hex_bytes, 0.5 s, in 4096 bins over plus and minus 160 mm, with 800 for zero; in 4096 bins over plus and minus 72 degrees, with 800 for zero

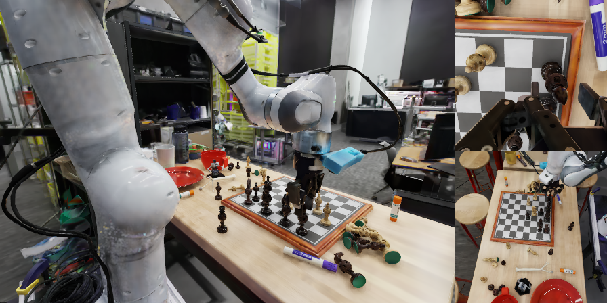R 203 306 543, 0 100 0, -75 0 -66, 43. Camera 399, 0 26 97, 100 0 0

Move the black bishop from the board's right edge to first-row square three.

7FD7FD7FE7FD80080DF91
